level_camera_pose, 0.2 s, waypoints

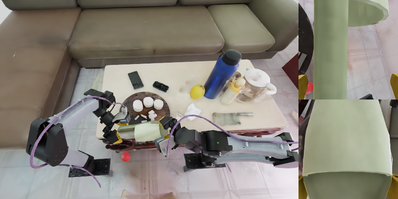R 59 637 230, -66 52 53, -25 -83 51, 82. L -130 680 225, 63 61 -48, -15 -51 -85, 93. Camera 1290, 0 85 53, 100 0 0
R515659307434552553475417551082 L468670306563561452485449415093

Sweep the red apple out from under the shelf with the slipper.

R515659307434552553475417551042 L470671308564562455486452414093
